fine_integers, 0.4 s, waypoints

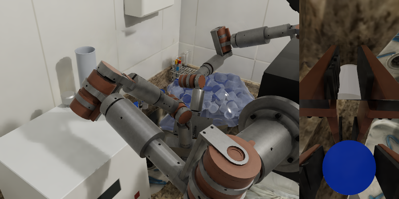R 266 21 59, -21 58 -79, 94 35 1, 45. L 249 60 24, 0 -22 -98, 92 38 -8, 16. Camera -84 767 815, 50 -69 -53, -81 -59 0
26568,2126,5941,-14545,-20974,-5077,4540,24902,5973,2371,16652,25005,-2774,1598

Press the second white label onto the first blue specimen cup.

26568,2126,6741,-14573,-20965,-5048,3844,24317,6784,4371,16737,24863,-2825,1610
